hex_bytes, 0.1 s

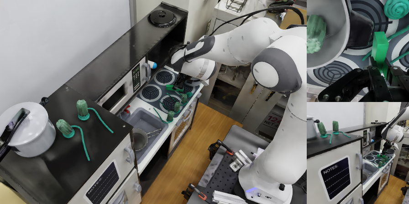R 112 930 776, -35 93 8, -20 1 -98, 15. Camera 964, 0 81 59, 100 0 0

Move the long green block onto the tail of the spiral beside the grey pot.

800800800800800800FFD
